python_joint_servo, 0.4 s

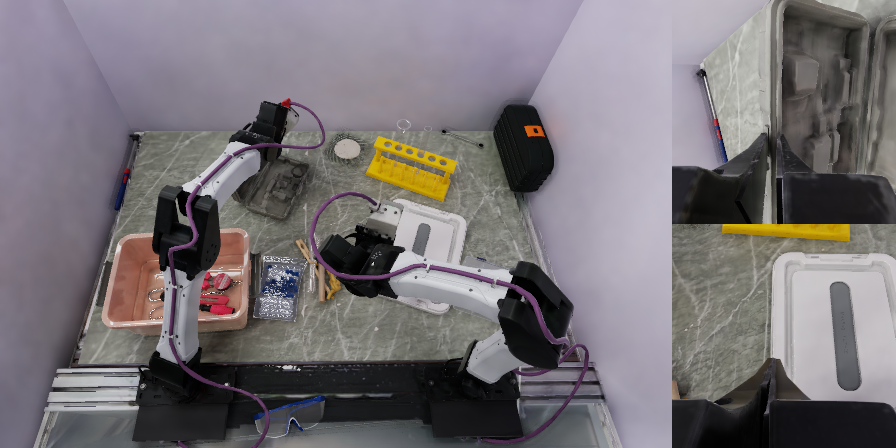R joints 59 89 59 -35 66 62, 283 -109 166, 87 -33 -36, -34 -94 2, 0. L joints -20 128 109 -27 -33 29, 560 212 151, 74 31 -59, -26 -69 -68, 8. Camera -166 9 965, 52 -3 -86, -2 -100 2
right.servo_j([1.030, 1.547, 1.024, -0.617, 1.160, 1.083])
right.gripper.move(0.000)
left.servo_j([-0.356, 2.235, 1.911, -0.470, -0.582, 0.500])
left.gripper.move(0.008)

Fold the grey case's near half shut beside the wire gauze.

left.servo_j([-0.476, 2.370, 1.889, -0.094, -0.883, 0.834])
left.gripper.move(0.000)
